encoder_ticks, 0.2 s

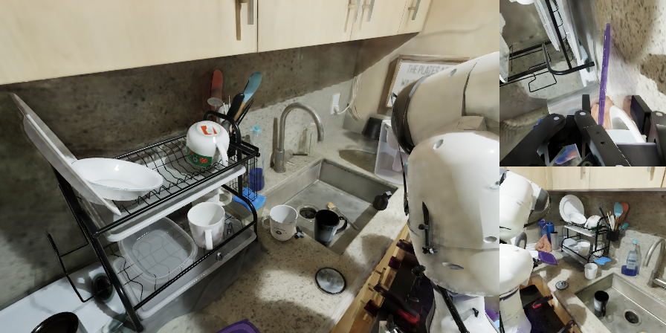R joints 34 43 38 -150 -134 77 94, 288 399 69, 93 32 -17, -26 25 -93, 45. Camera 221 597 638, 57 -64 -52, -75 -66 -1
2434,2533,2485,341,526,2930,3121,45

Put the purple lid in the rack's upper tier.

2430,2532,2477,349,515,2943,3114,44
